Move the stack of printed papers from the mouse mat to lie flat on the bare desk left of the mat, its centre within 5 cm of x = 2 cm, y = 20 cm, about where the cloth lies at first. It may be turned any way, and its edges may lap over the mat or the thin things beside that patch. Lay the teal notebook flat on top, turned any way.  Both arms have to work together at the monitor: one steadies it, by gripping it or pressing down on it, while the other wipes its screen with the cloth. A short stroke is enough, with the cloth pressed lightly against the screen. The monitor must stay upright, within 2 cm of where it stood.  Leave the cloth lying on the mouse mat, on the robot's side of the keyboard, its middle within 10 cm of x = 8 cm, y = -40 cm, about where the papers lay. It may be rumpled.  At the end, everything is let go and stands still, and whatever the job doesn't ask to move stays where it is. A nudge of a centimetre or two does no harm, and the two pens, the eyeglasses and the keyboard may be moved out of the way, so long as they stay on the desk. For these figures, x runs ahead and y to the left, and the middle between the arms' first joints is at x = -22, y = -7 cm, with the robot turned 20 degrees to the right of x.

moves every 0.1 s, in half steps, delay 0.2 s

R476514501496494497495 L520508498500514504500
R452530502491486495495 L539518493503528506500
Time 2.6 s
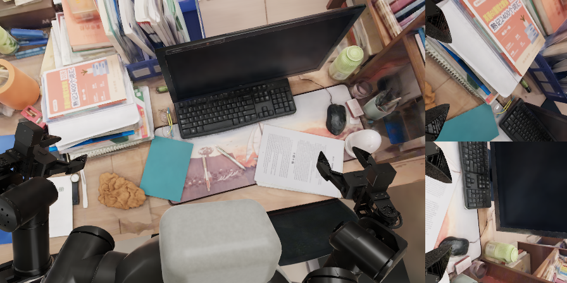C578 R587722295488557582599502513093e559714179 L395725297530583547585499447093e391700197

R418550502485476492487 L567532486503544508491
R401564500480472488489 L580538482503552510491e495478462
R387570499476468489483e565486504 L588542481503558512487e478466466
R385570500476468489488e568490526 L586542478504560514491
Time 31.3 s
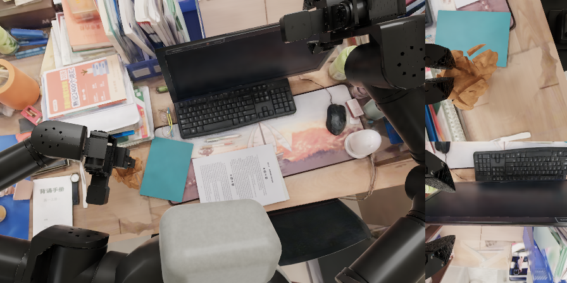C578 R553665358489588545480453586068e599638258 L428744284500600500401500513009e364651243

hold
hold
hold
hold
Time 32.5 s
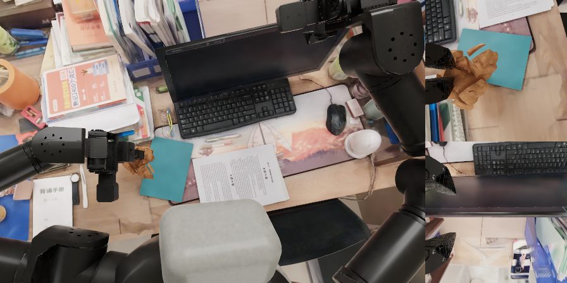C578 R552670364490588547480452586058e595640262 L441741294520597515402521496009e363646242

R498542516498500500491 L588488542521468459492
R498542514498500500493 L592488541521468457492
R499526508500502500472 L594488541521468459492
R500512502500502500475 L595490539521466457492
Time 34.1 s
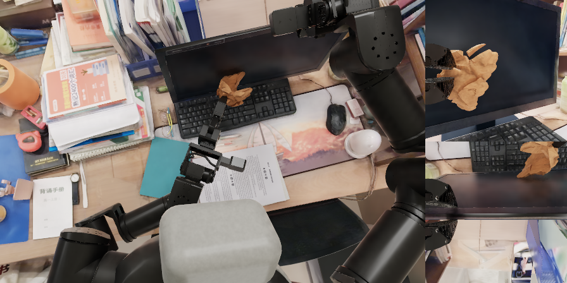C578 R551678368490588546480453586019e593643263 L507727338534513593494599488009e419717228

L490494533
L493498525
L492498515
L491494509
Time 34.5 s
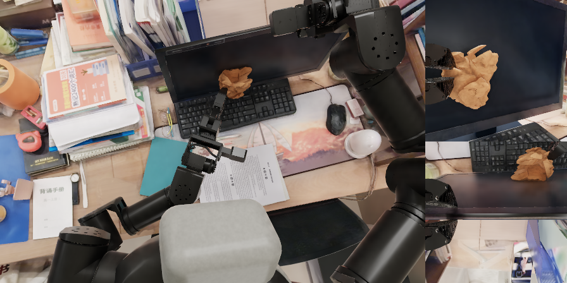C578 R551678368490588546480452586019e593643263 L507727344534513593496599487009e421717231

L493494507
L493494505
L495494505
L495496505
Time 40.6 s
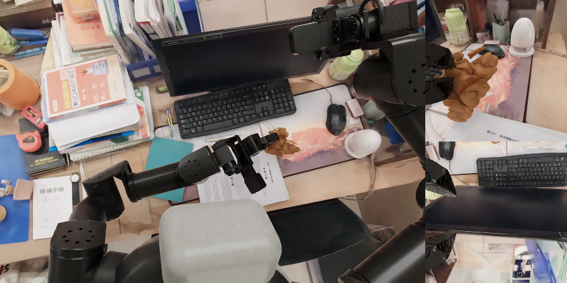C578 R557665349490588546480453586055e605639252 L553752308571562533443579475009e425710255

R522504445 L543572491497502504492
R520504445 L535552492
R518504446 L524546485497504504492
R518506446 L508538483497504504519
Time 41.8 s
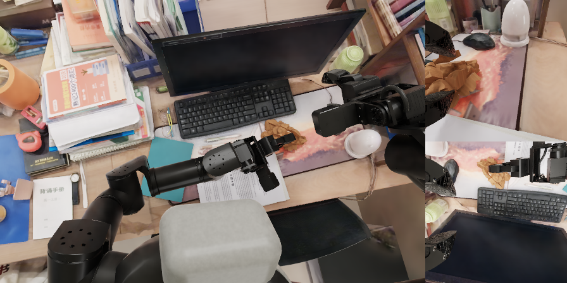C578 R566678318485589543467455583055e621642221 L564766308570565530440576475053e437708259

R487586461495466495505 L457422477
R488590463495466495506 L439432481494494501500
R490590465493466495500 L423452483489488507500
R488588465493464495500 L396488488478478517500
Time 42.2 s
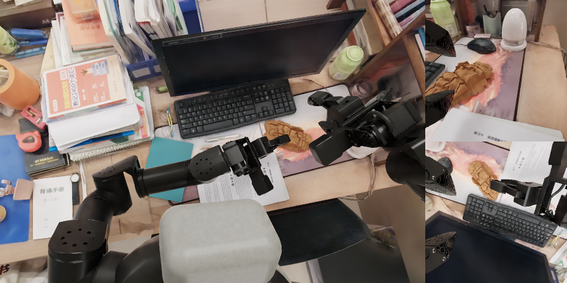C578 R563694310479591537446458573059e623645215 L555755305569566530439575474053e428708258

R486588465495464495500 L380508492472470521500
R484588466496466497500 L371520495469468524506
R484588464496466497500 L372520493469468524506
R486588465495464495505 L371520497471468524507
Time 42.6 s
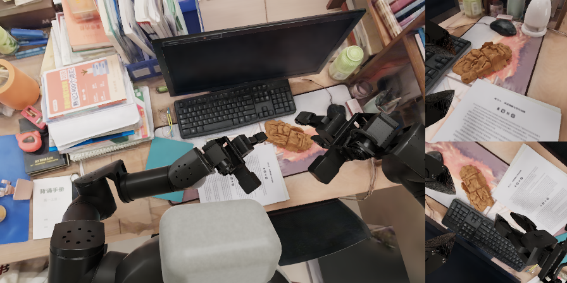C578 R559714302474593527426463555062e623648214 L529755304551581528437557448054e417708255

R484588464493464495505e491540523 L373520495471468524500
R484588466493464495506e489544526 L371520497469466526505
R482586468496466497500 L371520497469466526500
R482584468498466496500 L371520499471468526505
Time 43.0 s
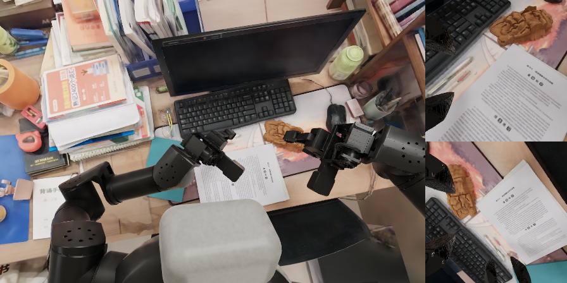C578 R557729295473595518413468538066e621653218 L505759303531593520443535426061e410707253

R484586464496464497500 L369520502471468526500
R482586464493464495500 L368522504469466526505
R484586466495464495500 L368522506469466526500
R482586464496464497505 L396516506478474521500
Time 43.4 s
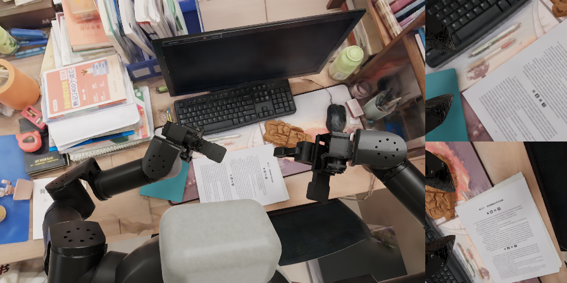C578 R554749288473596507405473512068e618661224 L475765302507600500461503408066e404703255

R484586464495464495505 L426510507486480516500e474464531
R485566472496472497505 L466504500491490507500e480464533
R487546479496480498500e480532517 L487500506
R495522493498492498500e489522505
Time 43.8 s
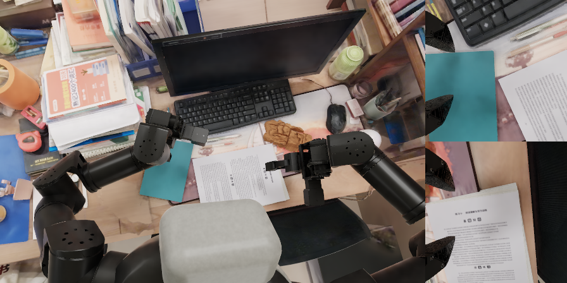C578 R551764282476597499403476492072e614667230 L459767303498599488476488404068e400699258

R494504499
R497496504
R498496504
R498496504
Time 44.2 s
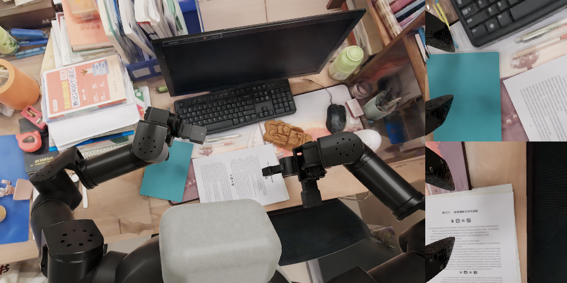C578 R550768279477597496404477486074e612671232 L458767303497599488476487404068e399697260

R498496504
hold
hold
hold
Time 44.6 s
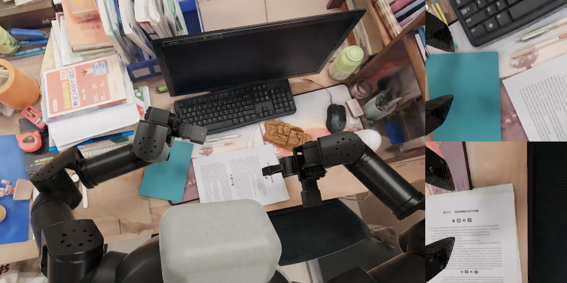C578 R550768280477597496404476486074e612671231 L459767303497599488476487404068e399697260

hold
R508474517502512504500 L501522506
R518448534503526506500 L503546512
R535412560507544505500 L501550506
R541390574507554507500 L500542502e505496507
R546378579509556507500 L500534500e499492512
R546378579509556507500 L496526502
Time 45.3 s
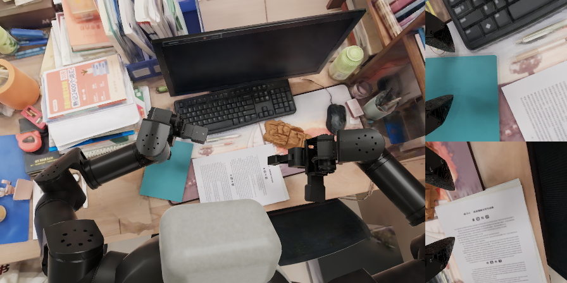C578 R554755288472596504404472509074e616666227 L459775305497599488476487404068e401698260

R544378577507556507496 L496516498
R544380577507556507500 L500506498
R542378578509556507495 L499502488
R541378576509556507500e505486489 L496502480e486488502
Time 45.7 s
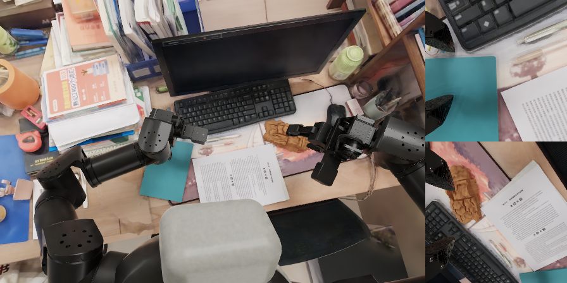C578 R563731304472594520418466545073e620657221 L459779305497599488476488404068e401697261

R539376576507556507500e500492502 L489502459500504500500e471486493
R537378574507556509500 L481500444500508500500
R532382579509552509500 L479502426498510500500
R530384583509548507500 L476504420498512500500
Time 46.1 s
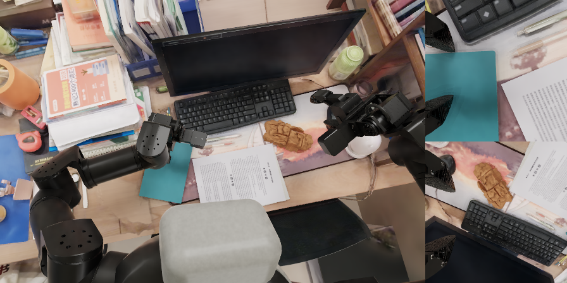C578 R572707320479592534446460574069e621653220 L458779301497599489475488404069e398696260

R523398594507538505500 L478502418498512500500
R523406604507530505500 L476502416498512500500
R518422613504520503500e448496603 L478502416498512500500
R516432619502512502500e438484606 L476502416498510500500
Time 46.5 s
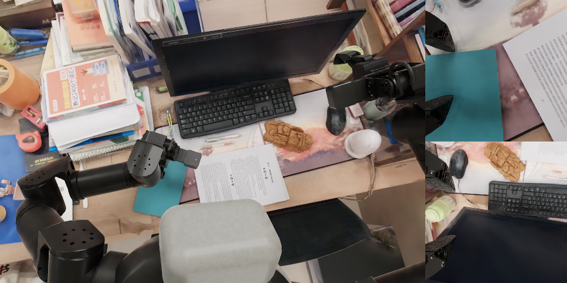C578 R579684340488589544475454585069e615651235 L453779285496599489467488406069e389693253

R509444626 L478502418498510500500
R514448629 L476502416498512500500
R510462600 L476500416498512500500
R509470571 L476500416496512500500
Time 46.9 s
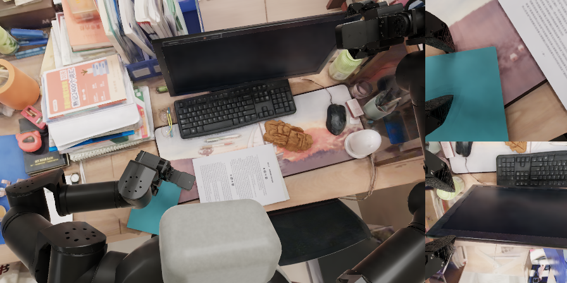C578 R582674361489588546480453586069e604648252 L449779273495599490461489408069e383691247

R508484535 L482500432496508500500
R503496512 L486500449498506500500
L495500472
L498502484
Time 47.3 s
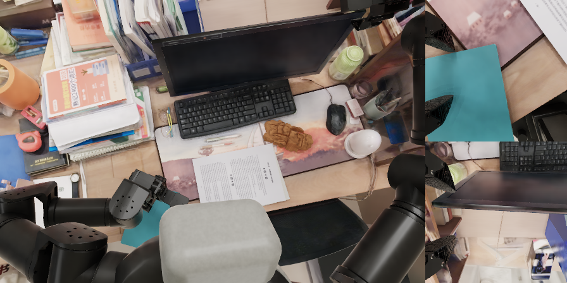C578 R583668374489588546481453586069e592640263 L445779260494599490455488411069e379688242

L499500494
L499500494
L499500494
L501500494
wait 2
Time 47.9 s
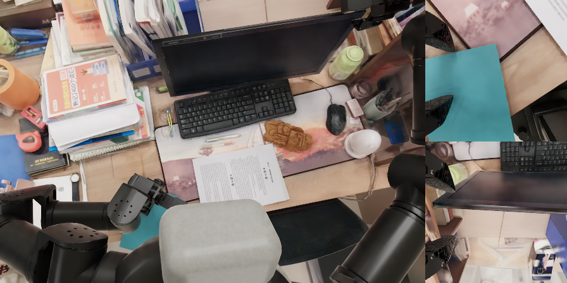C578 R583669374490588546480453586069e592640263 L444779257494599490455488412069e378688241

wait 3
R499522506 L500488502
R497544510 L500476504
R497552512 L503460510
R498542514 L504450514
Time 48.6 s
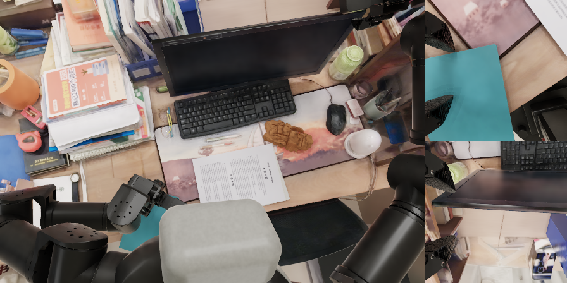C578 R583671375490588546480452586069e592641264 L444778256494599489455487412069e377687241

R496520517 L492458485515500490500
R496506519 L481470456530502482500
R494498521 L460482402536502480491
R496496521 L456488382540502477491
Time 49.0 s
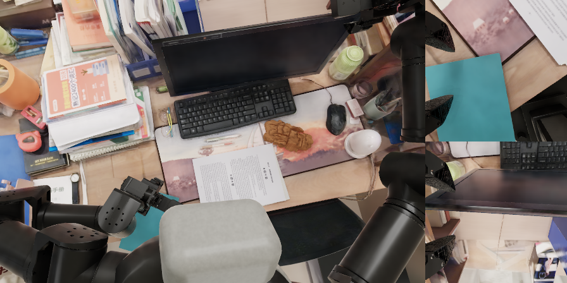C578 R582678378490588546480453586069e588642266 L443769256501600502454502411069e372680238

R496498519 L448492365540502477487
R496498521 L445488364545504474491e469422443
R496498517502500500495 L440484356553504471489e481444446
R495496509502500502495 L431480345561504469492e491472441
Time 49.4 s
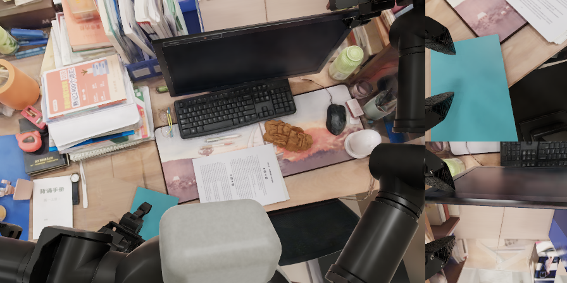C578 R582678381490589545480454587070e583639269 L438767242515595526456530415058e364668227

R495484493 L428476337568504466489e499498428
R498474480 L425470328576504461492e511522406
R501460462 L434486351582502458494e527550388
R508454451 L437504377587500455500e545574372
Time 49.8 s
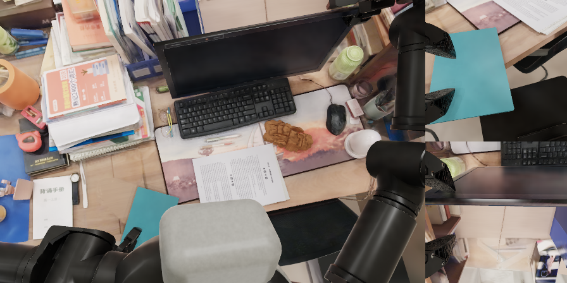C578 R582676381490588546480453586066e585639268 L432768224529581550461558428045e364666217

R503468421 L445528410589498455500e568596361
R496486396 L451550441586496459500e596616358
R493506372 L458554467569496470500e598602379
R490512364 L468550486552496478500e599576383
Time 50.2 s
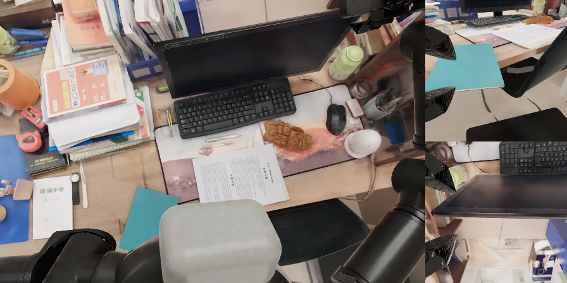C578 R583670369490588546481453586065e597643259 L429770212545551573477586454043e369674204

R488522366500494498500 L477534495529496490500e567538419
R487530375500490498500 L474520499509496505500
R480550388498480496500 L488502503
R480564398496474497500 L496500502
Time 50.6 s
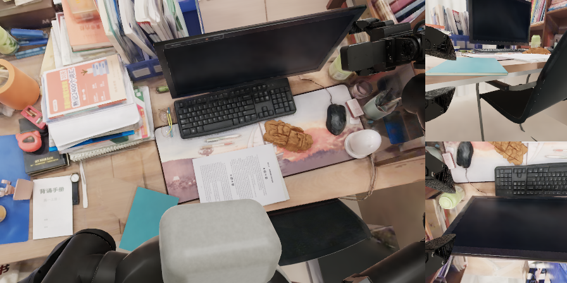C578 R581674340489588546478453585065e615650236 L425778209548523585489597480043e382686187

R471586413495466495500 Le506492481
R471600423495460493500 Le507490477
R465614428493454493500 L492502501
R466620432491452493500
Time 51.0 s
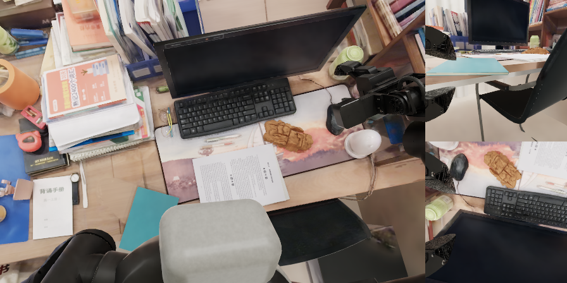C578 R575689322482589541456455578065e621651221 L425777209548523585489597480043e383685185

R468622433491452491500
R468622435491452491500
R468622435491452493505 Le507488477
R464620438491452493505 Le509488475
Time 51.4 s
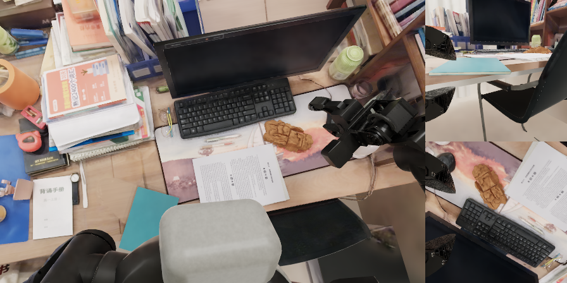C578 R568712309475592529428462558065e622654216 L425778209548523585489597481043e383684184

R464620438491452493505 L492500501
R460618438493450493500e481558524
R462620436493452493500e475564525
R458616439493452495500
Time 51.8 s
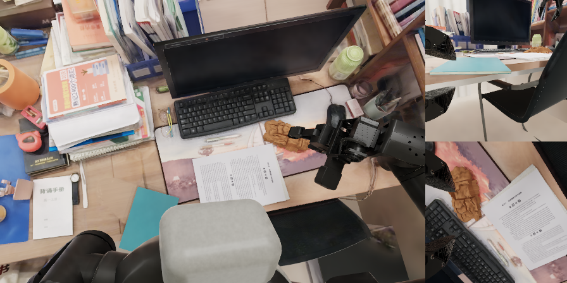C578 R561736297473595515409470529070e619662220 L424778209548523585488597480043e384683181

R463614440493452495500 Le508492481
R460616438491452493500 Le510490479
R470590449493462495500 L494500499
R476564465496474497500
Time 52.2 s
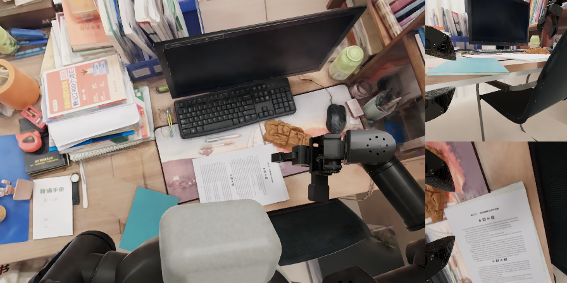C578 R553760285475597502403475497070e614673225 L425777209548523585489597480043e385683180

R492530485498488498500
R493510493
hold
hold
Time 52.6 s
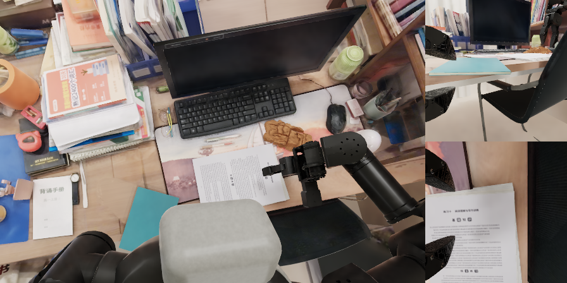C578 R550768280476597496404476486070e610678229 L425777209548523585489597480043e385682179

hold
hold
hold
L510502517506500497500
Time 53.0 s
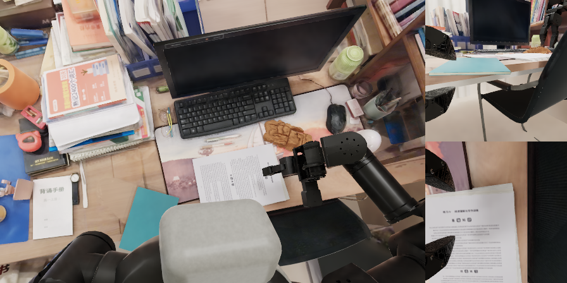C578 R550768280476597496404476486070e610678229 L425777209548523585488597480043e386683179

L520504534511500493500
L526504547515498490500
L526504547515500492500
L527504543515500492500e532532498
L525504543515500492500e536534498
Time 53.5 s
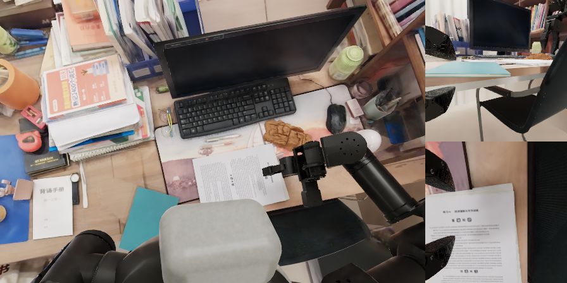C578 R550768280476597496404476486070e610678229 L429778216549513586494599488043e389687180

L510504531510496497479
L500502516506498499479
L498500504502500500484
L500500504500500500494
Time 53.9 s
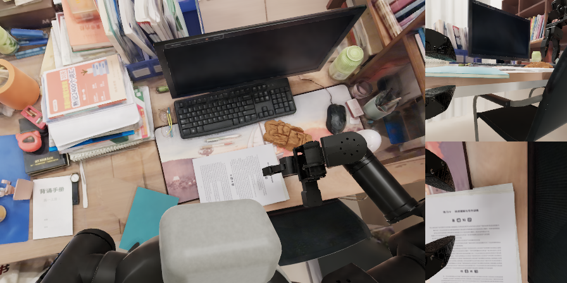C578 R550768280476597496404476486070e610678229 L432779221549506587497600495033e393691180

L502500504
L502498504
hold
hold
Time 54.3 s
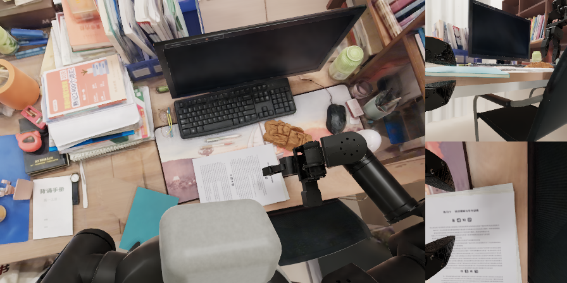C578 R550768280476597496404476486070e610678229 L432779221549506587497600495022e393691180

L500498500500500500487
L500498500500500500487
L500496498500500500482
L500496498500500500488
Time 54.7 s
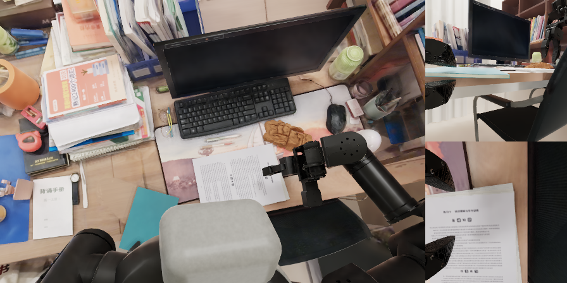C578 R550768280476597496404476486070e610678229 L432779222549506587497600495012e393691180

L498498500500500500494
L498500500500500500494
L498490500500500500494e496484486
L498478502e490474481
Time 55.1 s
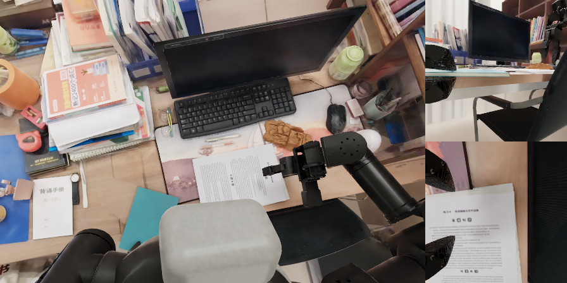C578 R550768280476597496404476486070e610678229 L432778222549505587497600495007e392690179

L495464505
L495454507
L474450505498498500495
L456454503496496500495
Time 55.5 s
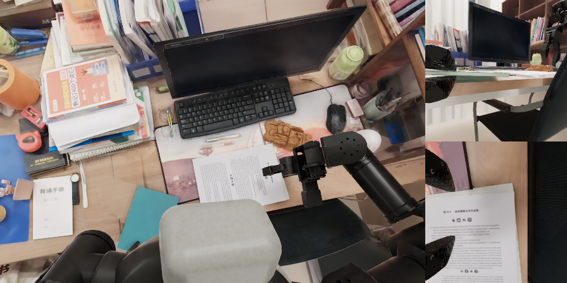C578 R550768280476597496404476486070e610678229 L432773222549506587497600495006e390686177

L436460504494494503495
L426462505495492505495e471442491
R508520499 L424462503495492505495e475440491
R516540498 L420460504495492505495
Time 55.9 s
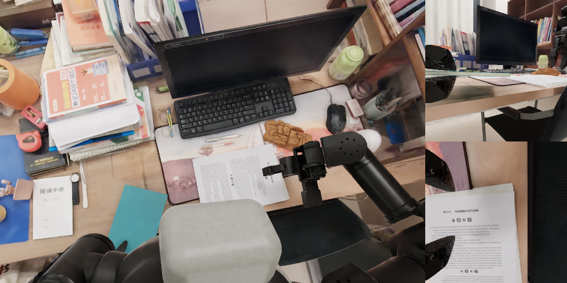C578 R550768280476597496404476486070e609678229 L421764223545510589496600491006e381674177

R513544494 L420462506494492503495
R505534495 L422462505494492503495
R500526498 L442470503496496502495e489458495
R498524498 L460476503498498500495e501468488
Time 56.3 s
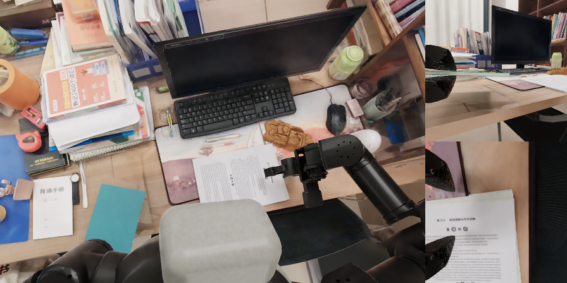C578 R553775280476597497404476486070e609680228 L404757224539515591494599486006e377664178

R498516498 L474488503
R498506498 L490496501
hold
hold
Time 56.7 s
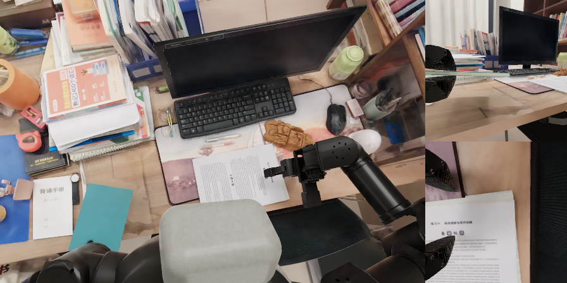C578 R553778280476597497404476486070e608681228 L400754225538516591494599485006e375659177

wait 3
R490502497
R481502496
R462500488
R448500486
R433500482
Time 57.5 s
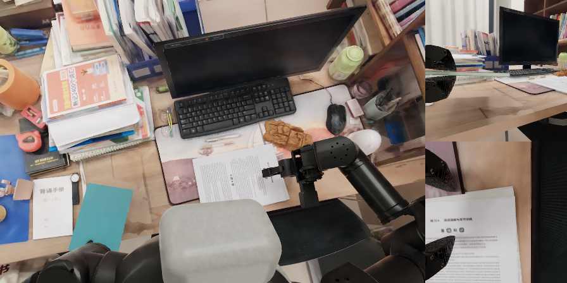C578 R550778280476597497404476486070e607682229 L400754225538516591494599485006e375659177

R423500479
R419500478
R421500477498496502500
R419500478
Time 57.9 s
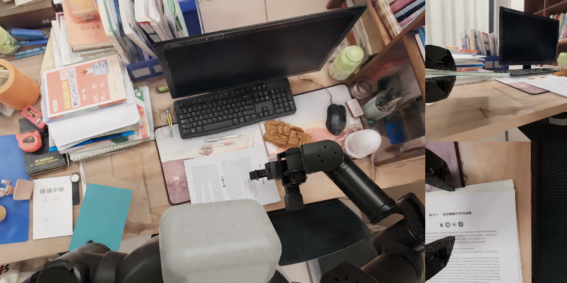C578 R539778277477597497404477487071e604686230 L399754225538516591494599485006e375659177

R419498480
R421498479500496502500
R421500479
R421500479
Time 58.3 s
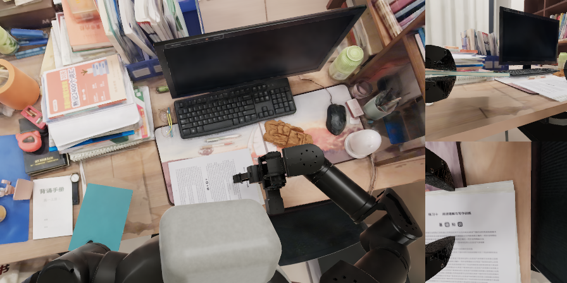C578 R525779275478597497404477486072e598691232 L399754225538516591494599485006e375659177

R421498479498496504500
R421498479498496502500
R421500481e449534508
R438500483498496502500e458528503
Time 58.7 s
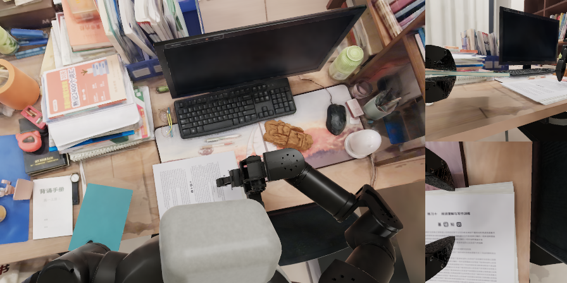C578 R510779272477597497404477484072e591696234 L399754225538516591494599485006e375659177

R454500489
R480500498
R490500499
hold
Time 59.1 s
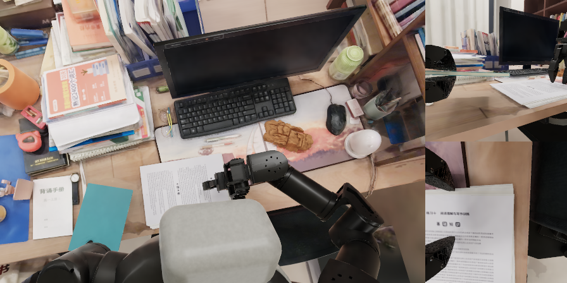C578 R500778269477597496404477482072e584701235 L399754225538516591494599485006e375659177

hold
R485500496
R471500495
R446500488
R432500486
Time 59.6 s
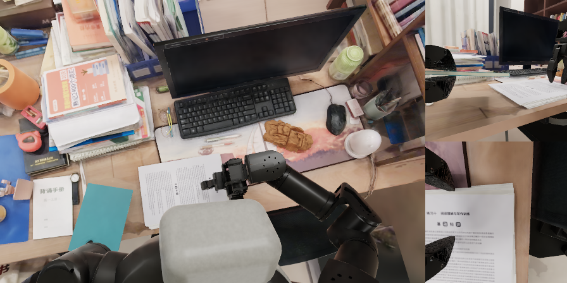C578 R498778269477597496404477482072e582702236 L399754225538516591494599485006e375659177

R423500483
R426500485
R426500485498498504500
R426500485
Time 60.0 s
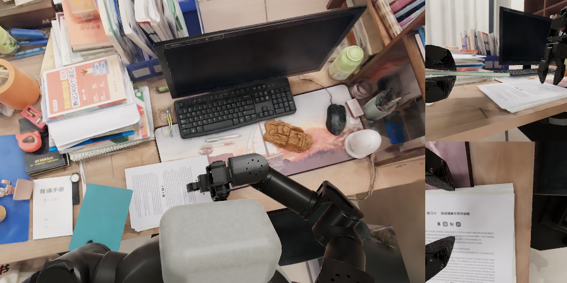C578 R483778267477597496404477483072e572705238 L399754225538516591494599485006e375659177

R426500487499500506500
R426498487499500508500
R428498489499500508500
R428498490499500506500
